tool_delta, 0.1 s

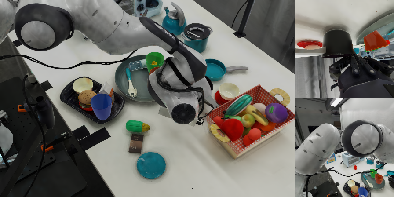R 143 889 813, 12 52 85, -94 -21 26, 6. Camera 982, 0 78 63, 100 0 0

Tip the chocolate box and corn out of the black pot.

R500500500500500500494
